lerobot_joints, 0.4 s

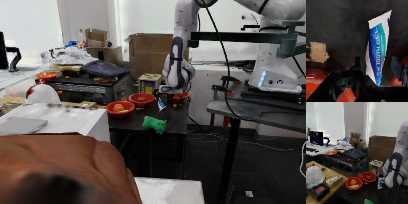R joints 24 63 -12 -120 27 198 45, 549 10 44, 31 -20 -93, 79 60 13, 53. Camera 5 1104 558, 45 -80 -39, -87 -49 0
{"j1.pos": 24.0, "j2.pos": 62.8, "j3.pos": -11.6, "j4.pos": -119.9, "j5.pos": 27.5, "j6.pos": 198.4, "j7.pos": 45.4, "grip.pos": 61}

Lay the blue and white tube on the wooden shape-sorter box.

{"j1.pos": 22.6, "j2.pos": 67.1, "j3.pos": -10.9, "j4.pos": -115.5, "j5.pos": 26.4, "j6.pos": 198.7, "j7.pos": 45.2, "grip.pos": 60}
